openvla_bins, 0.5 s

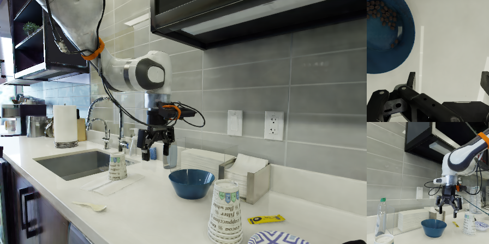R -90 123 705, -3 99 11, -62 7 -78, 84. Camera 341, 1 -100 -9

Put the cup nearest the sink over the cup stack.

95 127 161 128 127 128 255
